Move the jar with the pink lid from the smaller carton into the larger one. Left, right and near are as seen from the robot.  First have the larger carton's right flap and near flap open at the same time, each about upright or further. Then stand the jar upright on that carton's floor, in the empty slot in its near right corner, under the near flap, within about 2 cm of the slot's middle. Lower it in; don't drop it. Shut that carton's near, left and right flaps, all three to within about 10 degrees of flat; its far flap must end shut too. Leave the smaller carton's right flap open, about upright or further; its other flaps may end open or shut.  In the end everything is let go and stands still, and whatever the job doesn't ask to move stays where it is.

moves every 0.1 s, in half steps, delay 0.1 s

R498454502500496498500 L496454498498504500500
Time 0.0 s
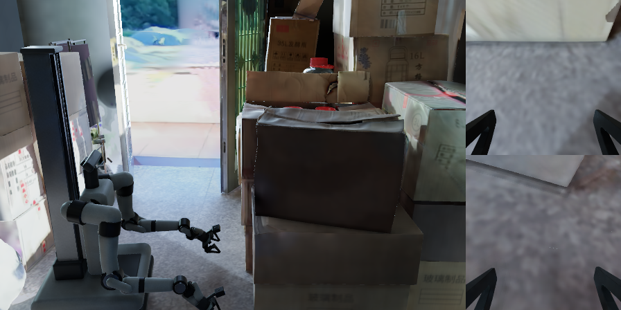C520 R488826611571570497514482403089e373768607 L481818745574565518506520402089e364766726

R500404504502494496500 L492406495498508498500
R504374504503490492500 L494378495496510496500
R504376502503490494500 L492382497496510498500
R498384498502492496500 L488388501498508498500
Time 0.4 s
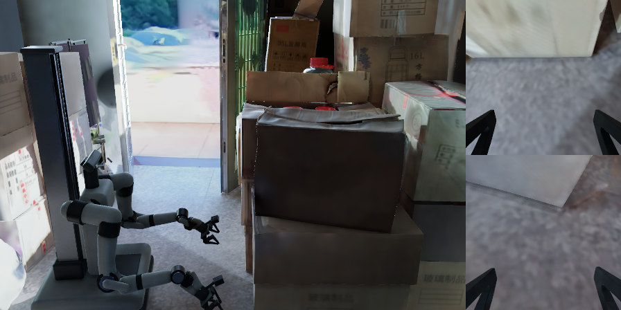C520 R488809612573569502518483403089e371767603 L480801743575564513501518402089e361766730

R500384502502492496500 L490382499498508496500
R502378504503490494500 L492380497496510496500
R504372504503490492500 L494376499496510496500
R504370502503492492500 L496374500498508498500
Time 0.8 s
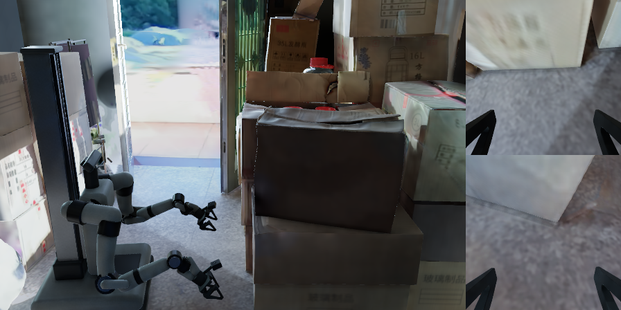C520 R486788612573568507523485404089e372764597 L477779742576564507495517402089e361763736

R503372506503492492500 L496374496498508498500
R503370506503492494500 L498370498498506496500
R504370504503492494500 L496370500499506494500
R504368504501492492500 L496372498498506496500
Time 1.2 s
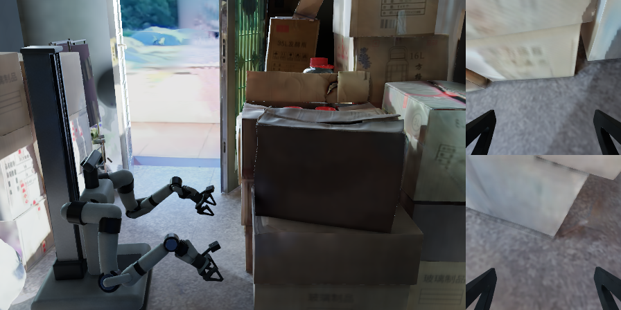C520 R486765613574566512527486405089e378759593 L475756741577564503491515402089e367756742

R502368504501494494500 L496372498
R499370506501496494500 L498370498498502496491
R502366504501496494500 L497368508500500498491
R503366494497500494490 L497364514502498498489
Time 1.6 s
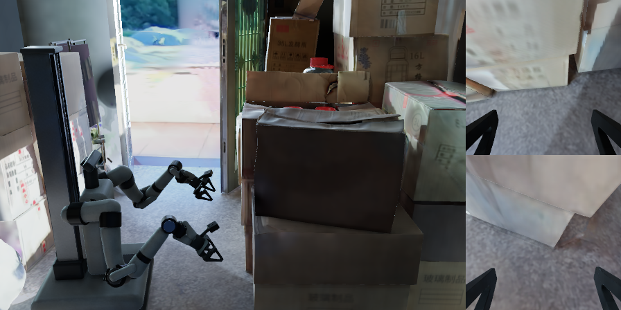C520 R485742615575564517532488406089e387749589 L474734739577563499487514402082e375744749

R501370488496502498490 L501354514503504492495
R503406492496502498494 L499406508502500496500
R505450492 L498454504500494502500
R501440492498504500495 L500440504500500502494
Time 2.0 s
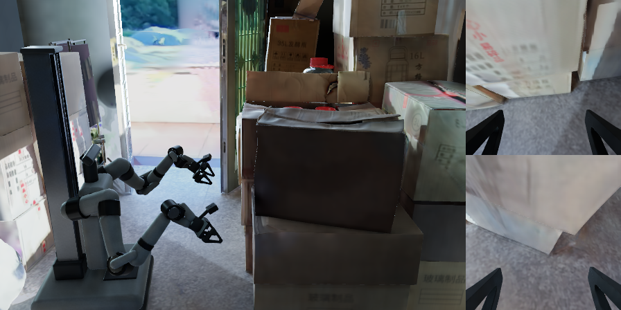C520 R486723614576563516531486406078e391733584 L474715741579561500487516402074e378727754

R496450498498502502495 L498446500498496504494
R500408500 L500408502500502496500
R502428498 L500436502500498500500
R502452498 L498458502500492504500
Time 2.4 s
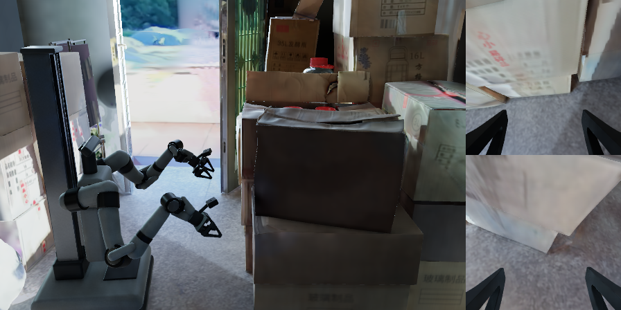C520 R485716613575564515531486406073e390724584 L474706741578562500487516402068e377719753

R500432498498502498494 L500432504500498498494
R496448500498502500494e499452512 L498444500498500500494
R502454504e491456509 L498456498500494504500
R502432500e500446516 L500436504500498500500
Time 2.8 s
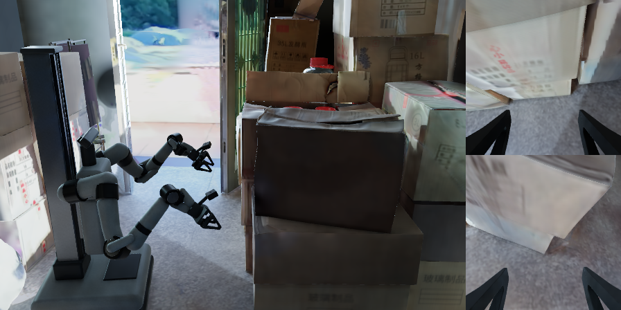C520 R485707612576564514530485406067e390715584 L473698741579562500487516402061e377710753

R500444500e493444513 L498444504500496502500e495440491
R502454504e483444508 L498454498500492504500
R500428502500502498494e496436516 L500432504500496500494e497434492
R496448502500502502494e491438513 L498444502498496502494e495440487
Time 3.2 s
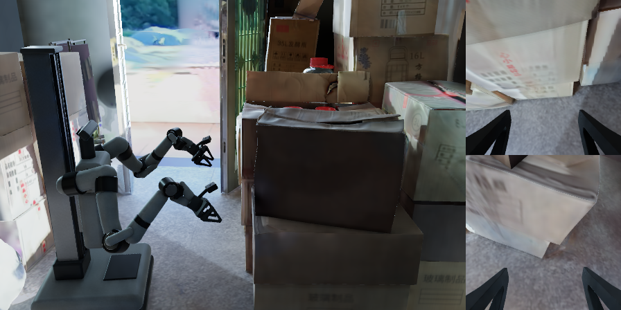C520 R485700612576563513529485405066e389708585 L473691742578562502489517402060e377702753

R502454504e483442508 L498456498500492504500
R502430500498502498500e496434516 L500434504500496500500e497434492
R496448504e490438515 L498444500498496502500e495438487
R502452504e481442508 L498456498500492504500e494446481
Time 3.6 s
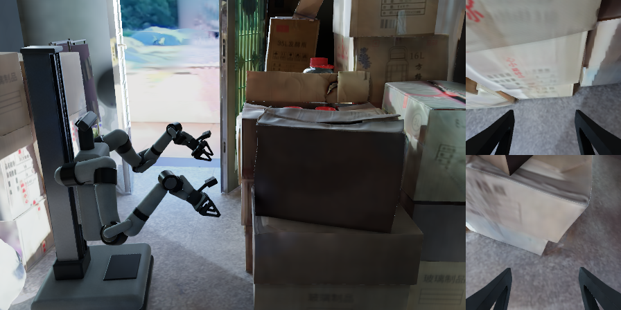C520 R485693611575565511527485405061e388700586 L473683742578562502489517402055e376694752

R502428504500502498494e495434514 L498432502500496500494e497432492
R496446504500500502494e491438513 L496442498500494504494e495436489
R502408502498502498500e507422513 L500412500500500498500e500416500
R502432502e493430507 L500430504500496500500e497430492
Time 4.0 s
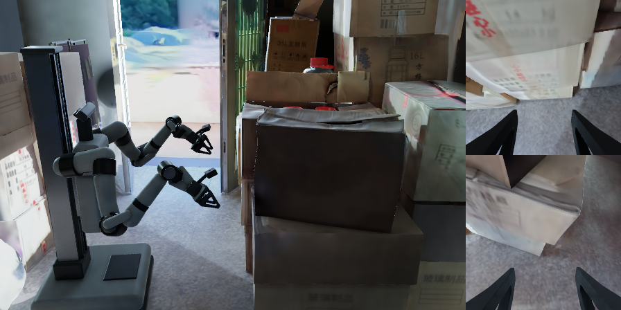C520 R484684612575565511527485405055e388691586 L473674742578562503490517402049e375686751

R502454500e480440504 L498454500499492506500e494444481
R500434502500502500494e492436515 L499432506500496500495e497430492
R495448506500500502494e489440515 L498442500500496502495e495438487
R504452502e479442510 L496456496500492504500e494446479
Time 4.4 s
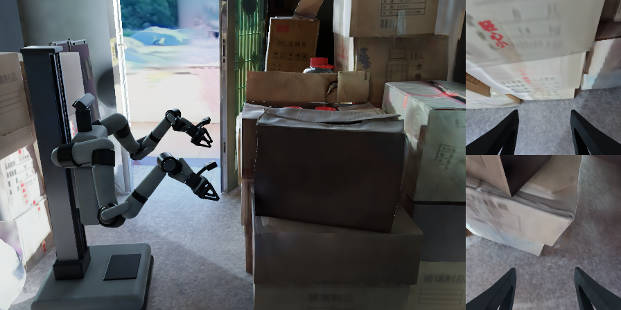C520 R484675611575565509526484405051e388682587 L472665742578563504491518402045e375676751

R502430502e492436515 L498432502500496500500e497432490
R495446508e487438513 L498446498498496504500e495436487
R502454504e479442508 L498456498499492506500e496442482
R502428502498502498494e494434516 L500432504500496500494e497430492
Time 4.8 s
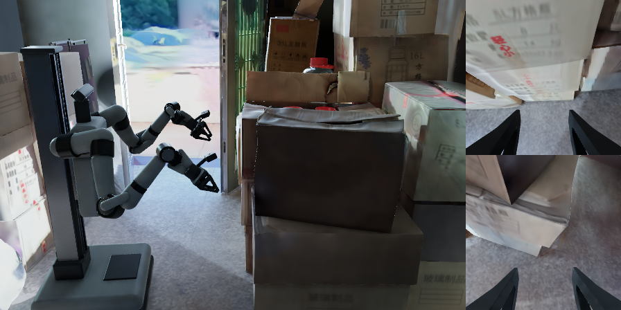C520 R485667611576565509525484405048e387673588 L472657743578562506493518402044e375668750

R496448504500502502494e489438513 L496444496499494506494e495436487
R500408504498502498500e505424515 L500412500500500498500e500418498
R502430502e493432509 L500430502500496500500e497430490
R502454500e479440508 L496454498499490506500e494444481
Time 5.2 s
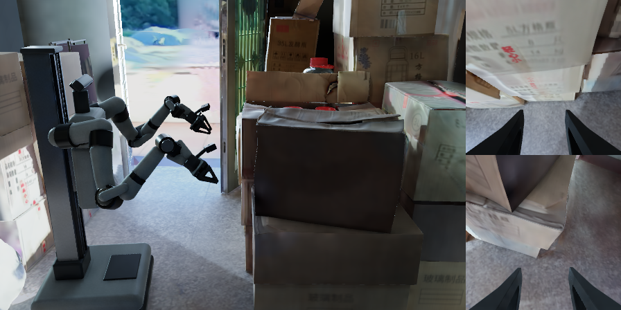C520 R484658611576565507524483404042e387664588 L472648742578563506493518402037e374659750

R500434502500502498494e492436517 L498430504500496500494e497430492
R497446510502500500494e487438515 L498444500500496502494e495434487
R502454504e479440510 L498456498499492506500e496442482
R502428500498502498500e493432513 L500432504500496500500e497428492
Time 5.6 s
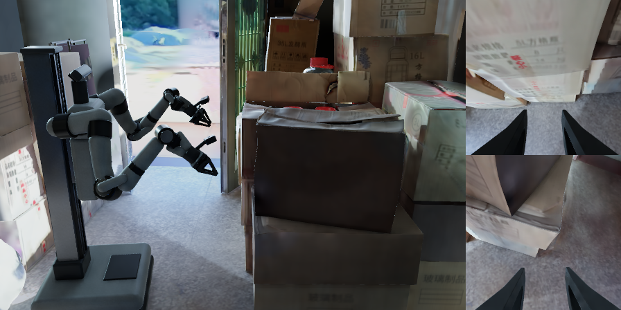C520 R484650611576565506523483404036e386655589 L472639743578562508495519402031e374650749

R495446506e489436513 L498446496498498504500e495434487
R502452504e479438508 L498458496499494506500e494440479
R501428506500500498494e493432513 L498432504500496500494e497428492
R496446504500500500494e487436513 L496442498500494504494e495434485
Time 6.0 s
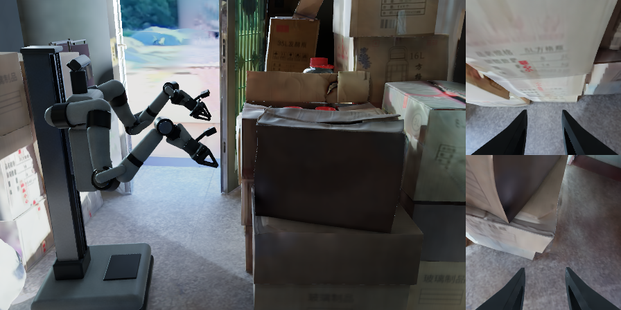C520 R484643610575565505522482404035e385647590 L472632743577563509496519402030e374641748

R502408502498502498500e504426517 L500412502500498498500e500418498
R502430502e493430513 L500432504500496500500e499428490
R502454500e479440510 L498456498499492506500e494440481
R500432502500502498494e490434515 L500430504500496500494e497428492
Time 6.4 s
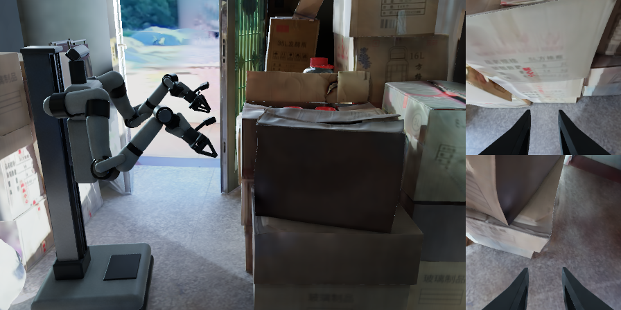C520 R484632610576565503520481404030e385637590 L471622743577563510497519402025e373632748

R497446510502500500494e485436513 L498444498500496504494e495432487
R504452504e477438510 L496456498499492506500e494440481
R502428500e493432513 L498430504500496500500e497428492
R496446504e487434513 L497442494497494506500e495432487
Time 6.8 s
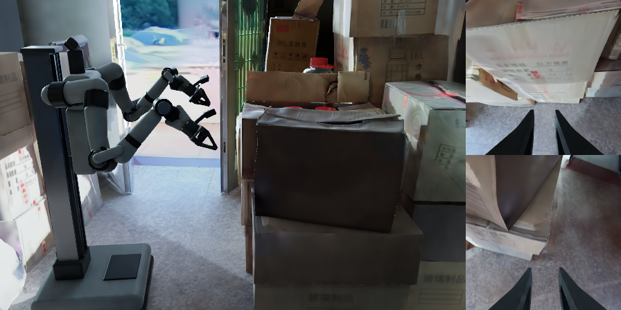C520 R484625610576566503519482404024e384628591 L471615744576563512499520402019e373623746

R500408504498502498494e505424515 L500412502500500498494e500418498
R502430502498502498494e493430511 L500432504502496502494e499426492
R504452502e481438510 L498454500499492506500e496438482
R502432502e493432513 L500430504500494500500e499428490
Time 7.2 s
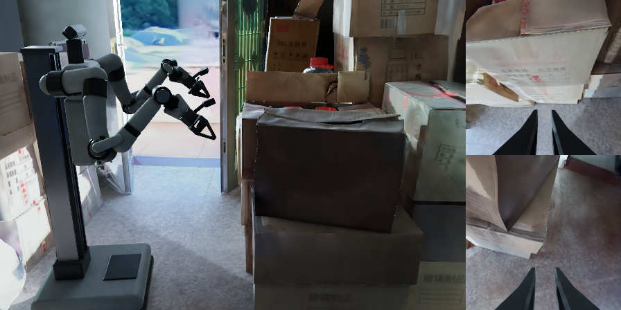C520 R483615609576566501518481404018e384619592 L471604744577563512499520402012e372613746

R495446506e487434513 L498444496498496504500e495432485
R502454504e479436510 L496456496499494506500e496438482
R502428502500502498495e495428512 L498432504502496502500e497426492
R496446504500502502495e489432513 L496444498499494506500e495432487
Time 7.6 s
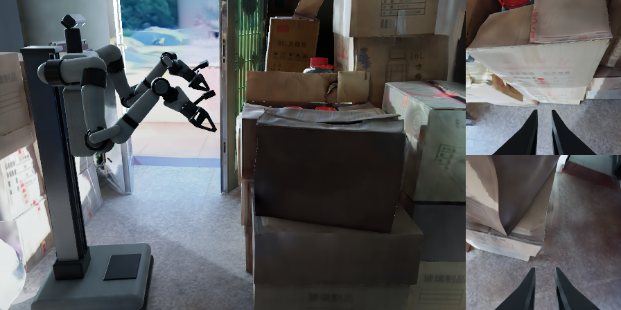C520 R483608610575566501518481404017e383610593 L471597744576564514500521402012e372605745

R502408502e507422515 L500412502500498498500e500420496
R504428498e493428511 L500430502500496500500e499428490
R502456502e481436510 L498454498499492506500e496438480
R502430502498504498496e493428513 L500432504500496502488e497426490
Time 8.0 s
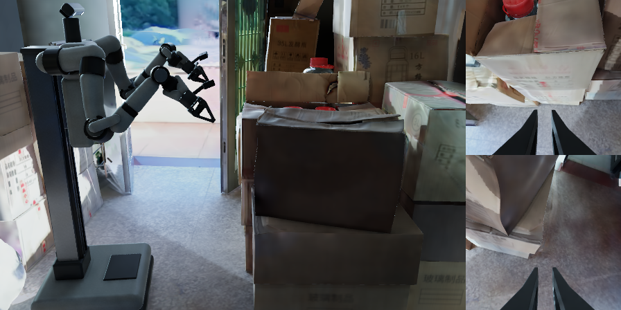C520 R483598609575566500517480403013e383601593 L470587744576563515501521402012e372595745

R495448506e489432513 L498446498498496504488e495430487
R504454502e481434510 L498458500499492506500e496436480
R502430500e493428513 L498432504500496502500e497426490
R496448502e487432513 L496444496497494508500e495430487
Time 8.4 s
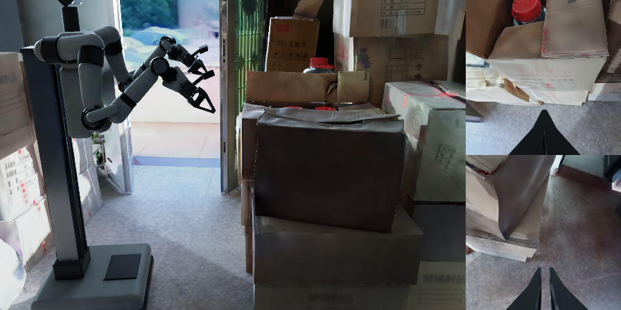C520 R483590609575566498515480403007e382592594 L470579744575564516503522402000e371587743

R502440502500502500493e489430511 L498458502499492506500e496436482
R504442502500502498493e499446512 L498476502499492506500e496456480
R500448502e505462513 L499490494497498506500e497470488
R499458506 L500490500
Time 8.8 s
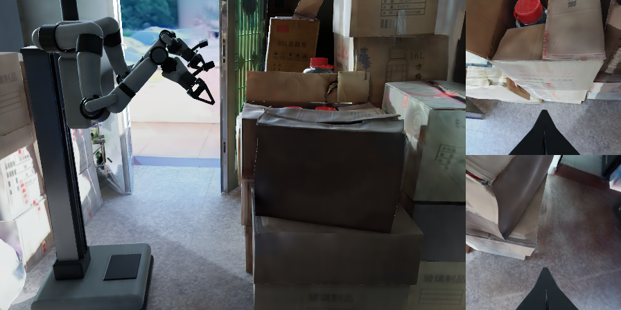C520 R483582608575566497514479403000e381584595 L470573744574565518504522402000e371580742

R499464508 L500496502
R502468504
R502468498
R503470494
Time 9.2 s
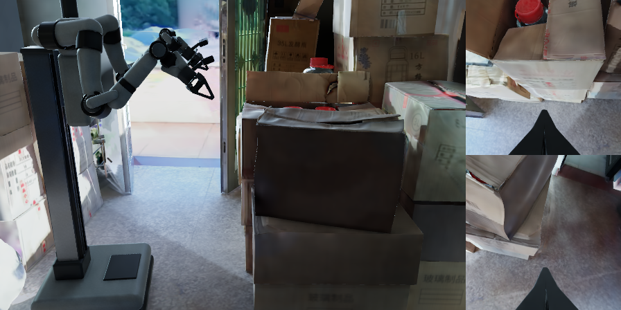C520 R482578610575567499516481403000e382581595 L470573744574565518505522403000e371578741

R503474494
R503474494498504500500
R503480494
R505484494
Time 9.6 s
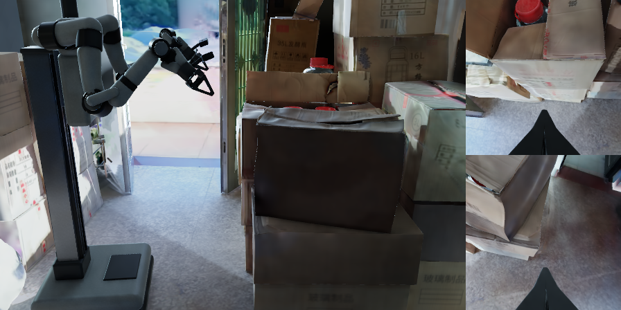C520 R482575610575566499515481403000e384579594 L470573744573565518505522402000e371578741

R503490494
R503490494
R503488494
R503488494
R500490496
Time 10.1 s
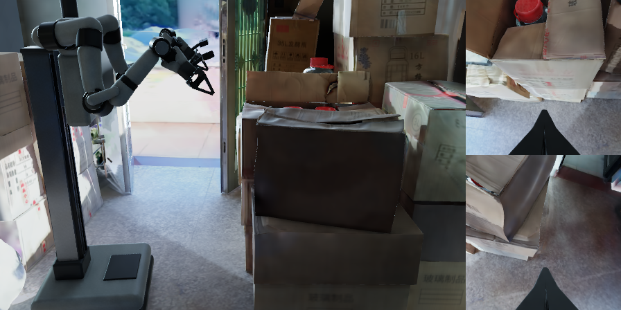C520 R482574610575566498515481403000e385578594 L470573744573566518504521402000e371578741

R500494496
R500496498
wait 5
B505502499
B510503500
B514505500
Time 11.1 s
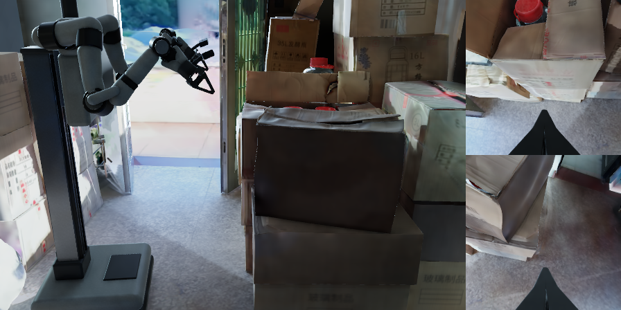C520 R483573610575566498514480403000e385578594 L470573744573566518504521402000e371578741

B518506500
B519506501
B519506501
B519506500
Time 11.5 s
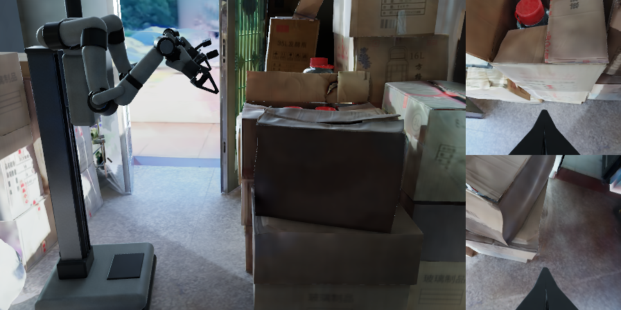C520 R487573611575566497514480403000e389578595 L474573746573566518504521402000e375578743

B518507501
B518507501
B518507501
B519507501
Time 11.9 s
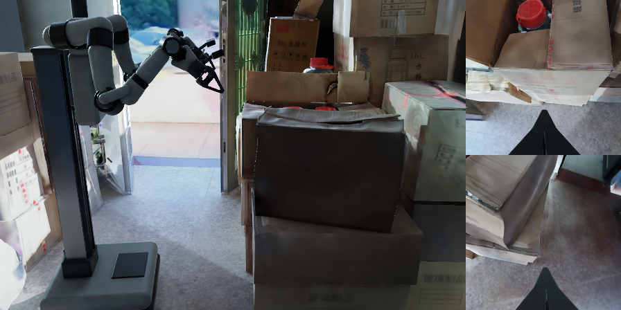C520 R492573613575566498514480403000e394578597 L478573748573566518505521402000e379578745

B519506501
B519506501
B519506501
B519507501
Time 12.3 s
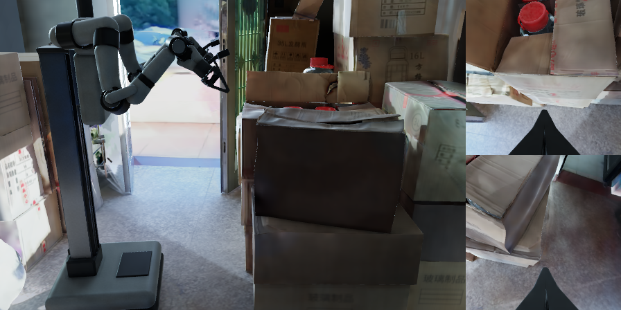C520 R496573616575566498515480403000e399578600 L483573750573566518505521402000e384578747

B519507501
B519507501
B518507501
B518507501
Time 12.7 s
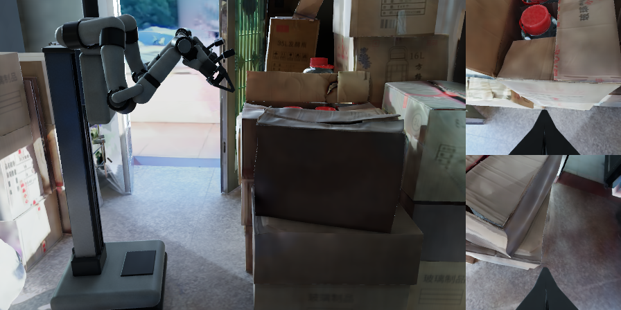C520 R501573618575566498515480403000e403578602 L487573752573566518505521402000e388578749

B518506500
B519506500
B519506501
B519507501
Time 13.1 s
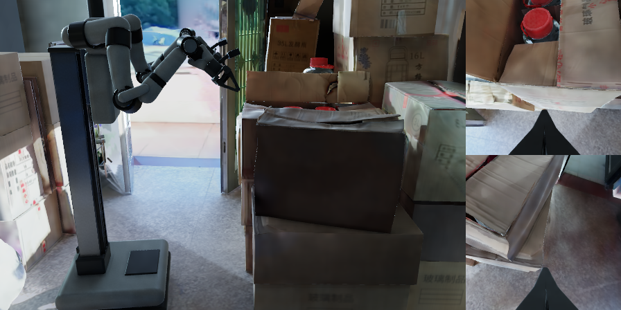C520 R506573620575566498515480403000e408578604 L492573754573566518505521402000e393578751

B519507501
B519507501
B518507501
B518506501
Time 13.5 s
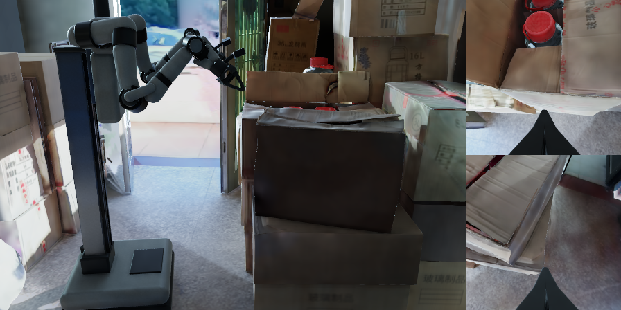C520 R511573622575566498515480403000e413578606 L497573757573566518505521402000e397578753

B518506501
B519506501
B519507501
B519507501
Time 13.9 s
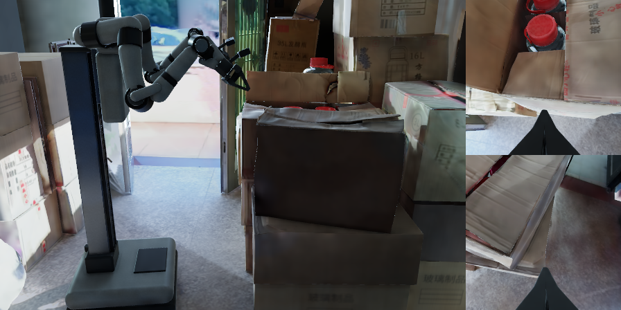C520 R515573625575566498515480403000e417578608 L501573759573566518505521402000e402578755

B519507501
B519507501
B519506501
B519506501
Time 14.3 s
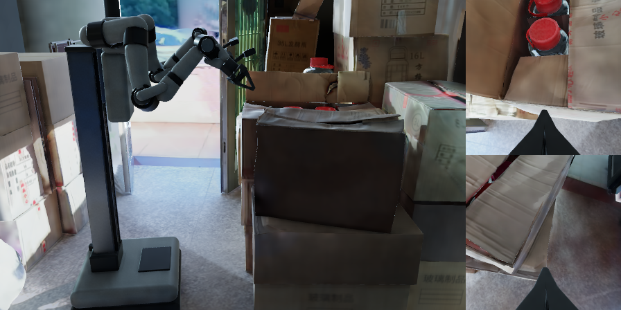C520 R520573627575566498515480403000e422578610 L505573761573566519506521402000e406578757

B518506501
B518507500
B518507500
B519507501
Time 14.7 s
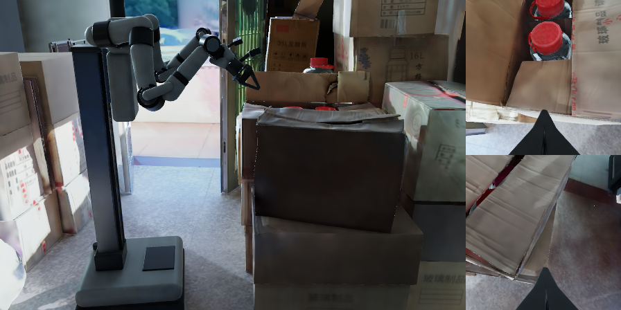C520 R525573629575566498515480403000e427578612 L510573763573566519506521402000e411578759

B519507501
B519506501
B519506501
B519506501
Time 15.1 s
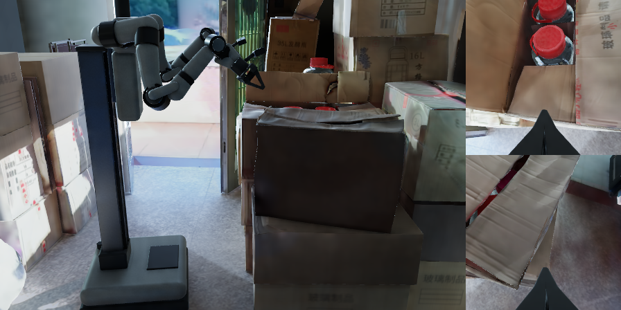C520 R529573631575566498516480403000e432578614 L514573766573566519506521403000e415578761

B519507501
B519507501
B519507501
B518507501
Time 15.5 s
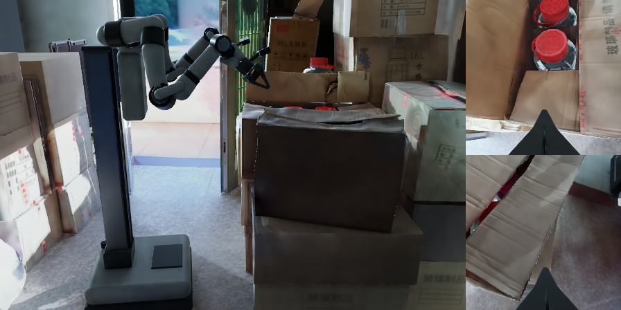C520 R534573634575566499516480403000e436578616 L519573768573566519506521403000e420578763

B518506501
B518506501
B519506501
B519506501
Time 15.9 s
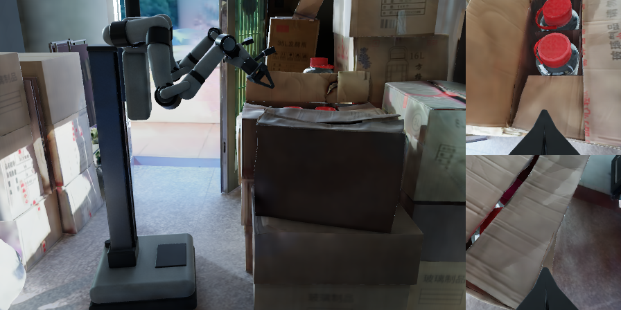C520 R539573636575566499516480403000e441578619 L523573770573566519506521403000e424578766

B519507500
B519507501
B519507501
B519507501
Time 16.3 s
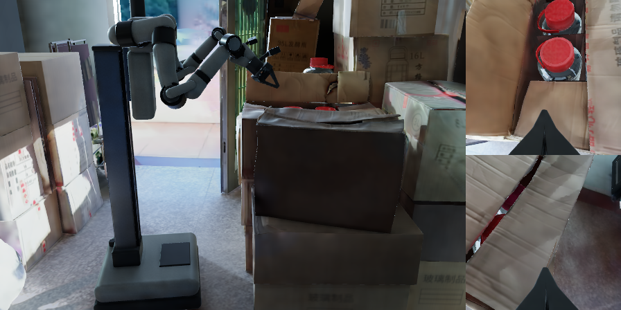C520 R543573638575566499516480403000e446578621 L528573772573566519506521403000e429578768

B518506501
B518506501
B518506501
B519507501
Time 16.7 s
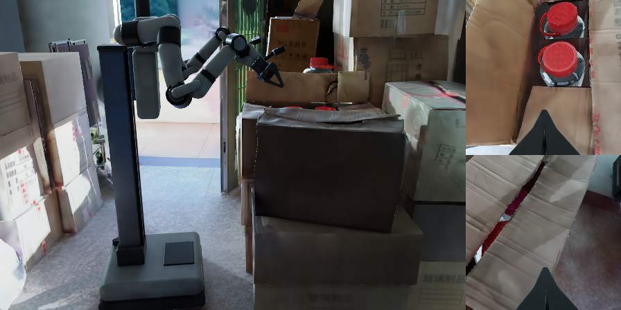C520 R548573641575566499516480403000e451578623 L532573775573566519506521403000e433578770

B519507501
B519507501
B519507501
B519506500
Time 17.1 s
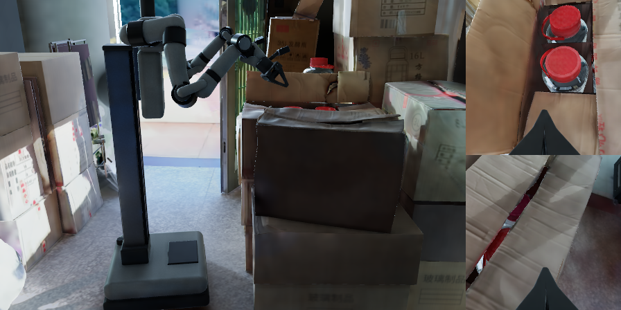C520 R553573643575566499516480403000e455578625 L537573777573566519507521403000e438578772

B519506500
B519506501
B518507501
B518507501
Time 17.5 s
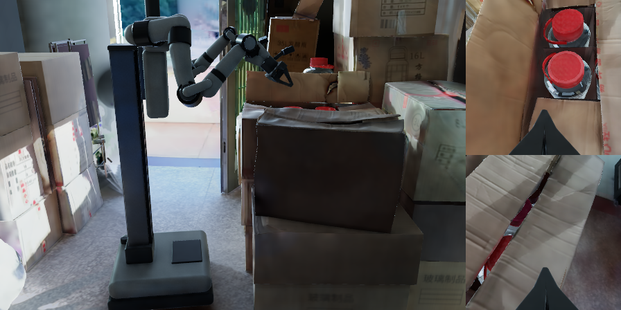C520 R558573645575566499516480403000e460578627 L541573779573566519507521403000e442578774

B518507501
B519507501
B519506501
B519506501
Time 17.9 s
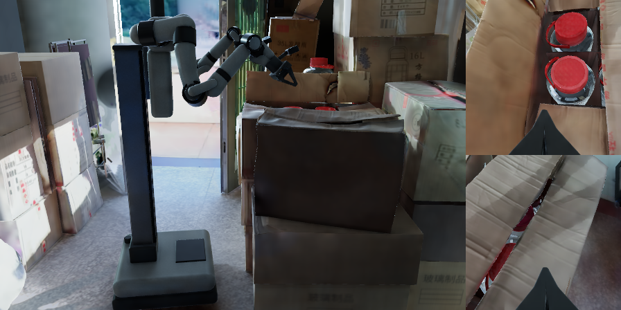C520 R562573648575566499517480403000e465578629 L546573782573566520507521403000e447578776

B519506501
B519507501
B519507501
B519507501
